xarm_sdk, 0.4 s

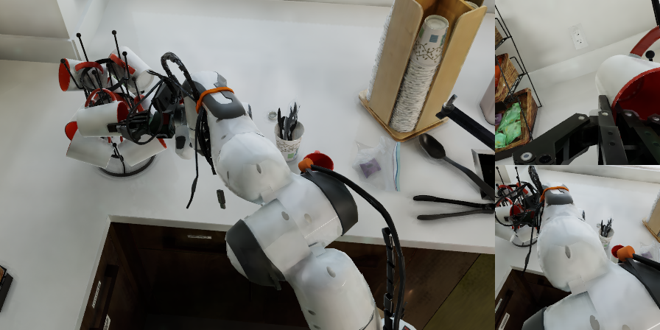R 799 -129 288, 81 55 -19, 47 -81 -36, 5. Camera 19 321 1245, 37 -47 -80, -78 -62 0
arm.set_servo_cartesian([799.2, -128.6, 287.7, -118.0, -66.3, -29.8])
arm.set_gripper_position(47)

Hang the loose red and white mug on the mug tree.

arm.set_servo_cartesian([798.2, -128.2, 288.9, -117.7, -66.3, -30.0])
arm.set_gripper_position(25)
